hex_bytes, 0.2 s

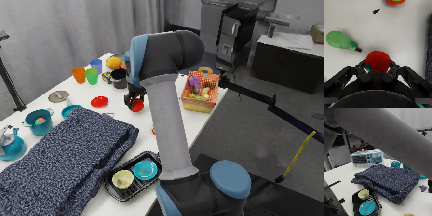R -137 854 1061, 0 100 0, -64 0 -77, 73. Camera 892, 0 64 77, 100 0 0

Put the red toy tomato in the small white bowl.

7FC80F7C77F280B8009EB
